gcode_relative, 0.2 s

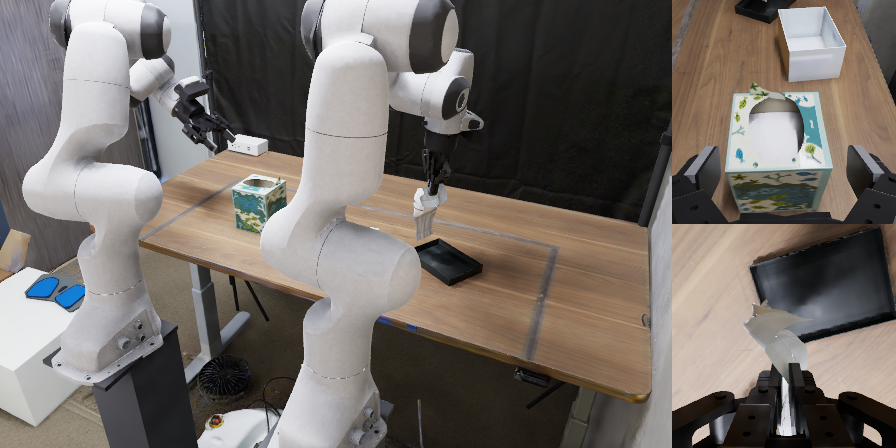R 562 -235 210, 2 8 -100, -73 -68 -7, 5. L 533 365 235, -2 -82 -57, -100 2 1, 74. Camera -606 -544 764, 79 38 -48, 44 -90 0

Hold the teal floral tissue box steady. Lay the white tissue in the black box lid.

T1 G91 G1 X0.3 Y-4.9 Z-2.4 A-0.3 B0.1 C0.5 S0.0
T2 G91 G1 X0.0 Y0.0 Z0.0 A0.0 B0.0 C0.0 S74.2
